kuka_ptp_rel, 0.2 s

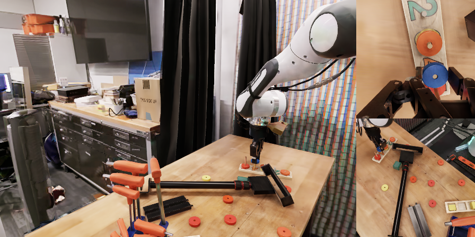R joints -26 28 -12 -108 9 135 -53, 509 -384 58, -1 0 -100, -18 98 0, 36. Camera 153 463 475, 68 -69 -25, -72 -70 -2

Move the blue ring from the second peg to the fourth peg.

PTP_REL {A1 -0.09, A2 0.52, A3 0.10, A4 -0.22, A5 0.17, A6 0.71, A7 -0.15}
GRIP(0.4)
